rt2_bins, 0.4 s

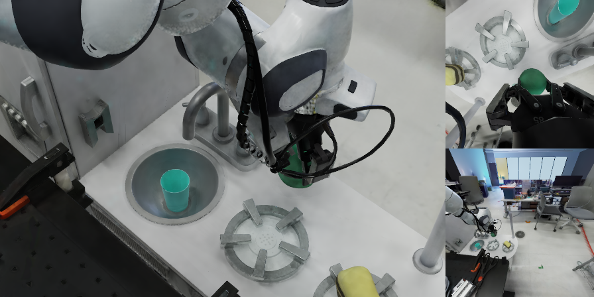R 678 35 63, 2 0 -100, 36 93 0, 59. Camera 160 -316 885, 44 44 -79, 71 -70 0

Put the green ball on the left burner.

0 74 107 115 127 129 128 200
